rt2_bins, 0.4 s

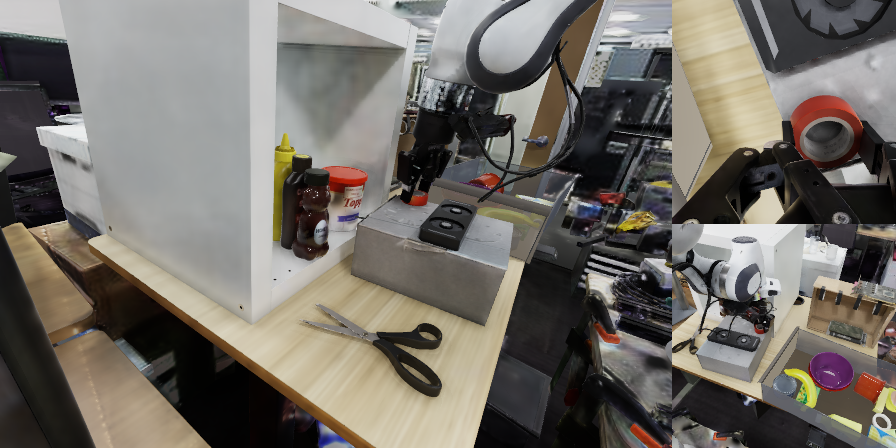R 500 -37 116, 10 -4 -99, 29 96 -1, 48. Camera 310 588 313, 46 -79 -40, -84 -54 10

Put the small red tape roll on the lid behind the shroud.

0 129 128 128 128 128 128 230
